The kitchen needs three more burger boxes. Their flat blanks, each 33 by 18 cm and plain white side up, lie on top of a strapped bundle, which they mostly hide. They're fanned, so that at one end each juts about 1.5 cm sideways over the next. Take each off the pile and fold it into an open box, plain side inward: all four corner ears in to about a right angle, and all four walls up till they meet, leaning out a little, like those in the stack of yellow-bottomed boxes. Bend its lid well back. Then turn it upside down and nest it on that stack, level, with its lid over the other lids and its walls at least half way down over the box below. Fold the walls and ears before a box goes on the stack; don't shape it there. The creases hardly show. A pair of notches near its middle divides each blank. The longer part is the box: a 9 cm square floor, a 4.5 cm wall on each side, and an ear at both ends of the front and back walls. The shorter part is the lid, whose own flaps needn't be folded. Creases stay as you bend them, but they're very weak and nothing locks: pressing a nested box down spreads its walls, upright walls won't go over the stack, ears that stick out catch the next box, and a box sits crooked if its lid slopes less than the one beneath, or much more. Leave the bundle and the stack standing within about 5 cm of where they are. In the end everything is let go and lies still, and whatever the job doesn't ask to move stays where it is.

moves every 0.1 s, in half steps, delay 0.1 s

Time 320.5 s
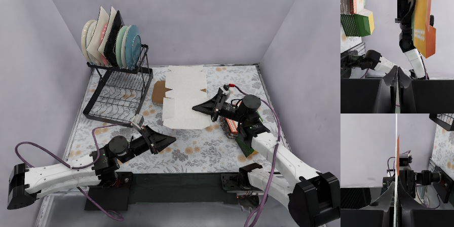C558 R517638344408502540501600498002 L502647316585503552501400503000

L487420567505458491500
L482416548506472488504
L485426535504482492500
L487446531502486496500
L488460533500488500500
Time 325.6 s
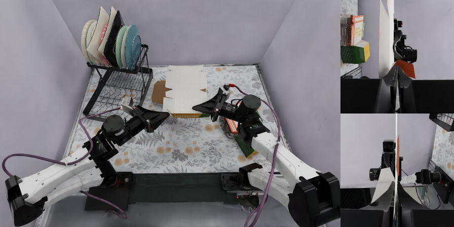C558 R517638344408501540501600498002 L494633337574503567500400504000

L502494499
hold
hold
hold
hold
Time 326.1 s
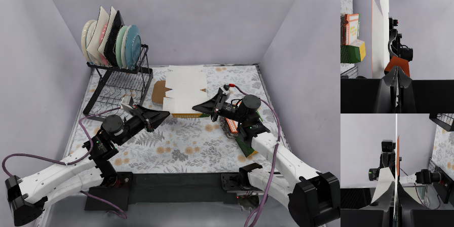C558 R517638344408501540501600498002 L494631336575501566498400504000

hold
L493502495
L486504489
L482502491500508500500
L483508495500518503500
L486514501498526504500
L492518496497532505500
L505518491497546505500
L513512487500556503500
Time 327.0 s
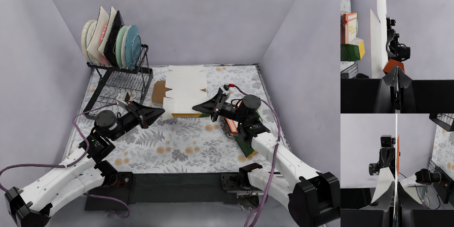C558 R517638344408501540501600498002 L490631339579500561497400504000

L517502486502564499500
L521494478505568496500
L530482468506562495500
L534474462509554495500
L531470465511538494500
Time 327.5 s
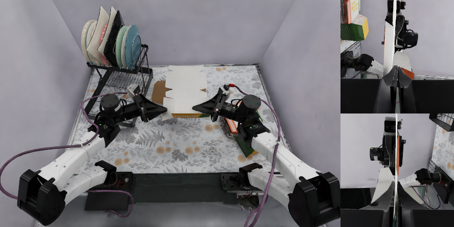C558 R517638344408501540501600498002 L493634341594504535501400510000

L524474478509522495500
L520488484506512498500
L518494491502506499500
L512496493
L510498497
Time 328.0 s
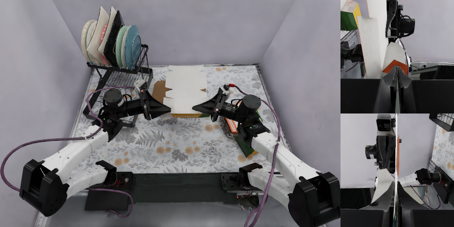C558 R517638344408501540501600498002 L497630339597501523499400506000

L506500498
L504500499
L493500495
L484502493
L461508496
L441516494
L428536509498506501500
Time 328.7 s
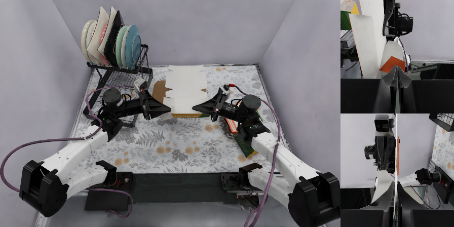C558 R517638344408501540501600498002 L495629339597499523498400504000

L427558518494514502500
L447560514493518503500
L476572515493522503500
L500584516494524502500
L512588521498522501500
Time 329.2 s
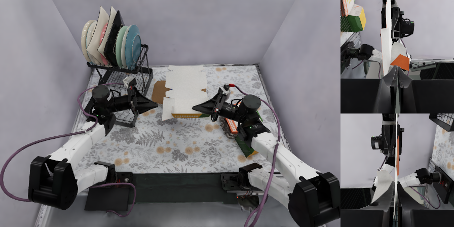C558 R517638344408501540501600498002 L484634346598499520498400504000

L508574517497516500500
L520550522500514500500
L531528532504514499500
L543524547503514500500
L543512563502516499500
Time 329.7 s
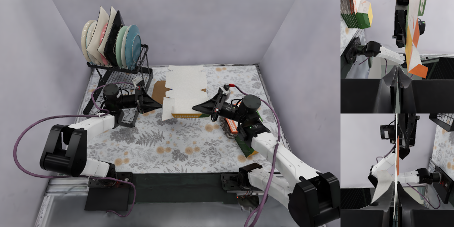C558 R517638344408501540501600498002 L488645353599500511499400506000

L536504566502518499500
L520498543502514499500
L512484518500510500500
L507474492498506501500
L506464488
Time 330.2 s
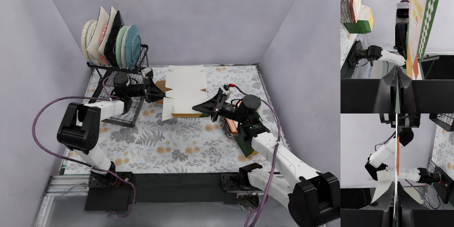C558 R517638344408501540501600498002 L494646365600498504498400504000

L506456488
L506456485494502502500
L506460485494502502500
L509468485491502502500
L511472486491502502500
